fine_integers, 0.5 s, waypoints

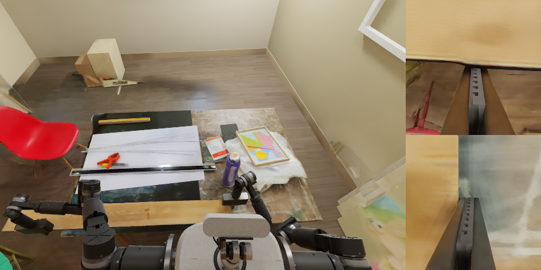R 379 -103 15, -2 0 -100, 9 -100 -1, 0. L 202 953 7, -1 0 -100, 10 -99 0, 0. Camera -104 77 1237, 65 1 -76, 3 -100 1
37933,-10325,1537,-31326,-1379,303,0,20183,95279,701,-31376,-1583,96,0

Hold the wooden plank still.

38148,-10917,2678,-31287,-1432,-189,0,20188,95275,699,-31376,-1584,95,0
